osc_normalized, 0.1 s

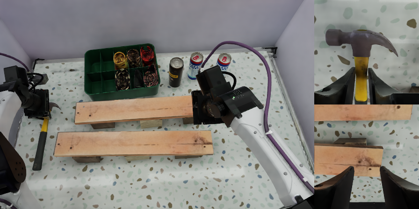R 367 -147 185, 44 5 -90, 9 -100 -1, 40. L 424 439 59, 32 3 -95, 11 -99 0, 19. Camera 49 -7 872, 47 2 -88, 2 -100 -1

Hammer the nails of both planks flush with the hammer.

[-0.001, 0.001, 0.011, 0.004, -0.009, -0.005, 0.05, -0.004, 0.001, -0.005, 0.000, 0.000, 0.000, 1.00]
